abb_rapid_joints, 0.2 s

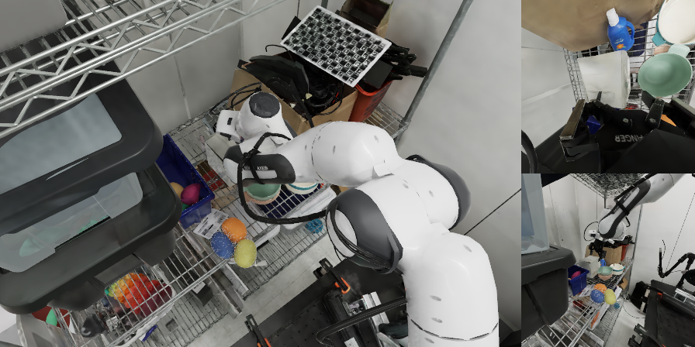R joints -18 43 12 -95 -10 159 -93, 767 -86 163, 37 1 -93, -93 -1 -37, 88. Camera 181 236 1098, 44 -30 -85, -56 -83 1
MoveAbsJ [-18.1,43.4,12.3,-95.2,-10.4,158.8,-93.2], vmax, fine, tool0;
g_MoveTo 88.5;

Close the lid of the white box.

MoveAbsJ [-21.2,33.7,15.1,-102.4,-9.1,152.5,-93.8], vmax, fine, tool0;
g_MoveTo 88.6;
